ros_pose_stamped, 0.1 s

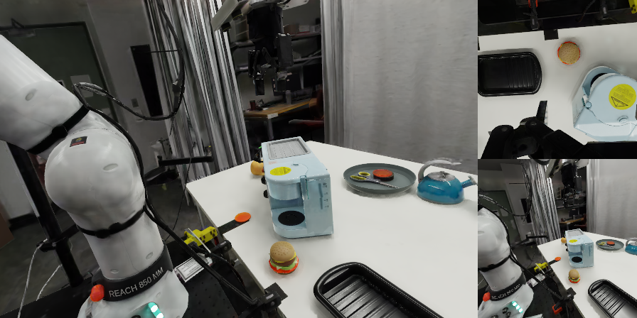R 358 7 447, -13 -6 -99, 8 99 -7, 88. Camera 51 -439 492, 39 86 -32, 87 -46 -18
pose: {position: {x: 0.3579, y: 0.0073, z: 0.4469}, orientation: {x: -0.043, y: -0.997, z: 0.030, w: 0.062}}
gripper: {position: 0.0882}

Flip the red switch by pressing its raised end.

pose: {position: {x: 0.3561, y: 0.0131, z: 0.4406}, orientation: {x: -0.019, y: -0.997, z: 0.050, w: 0.051}}
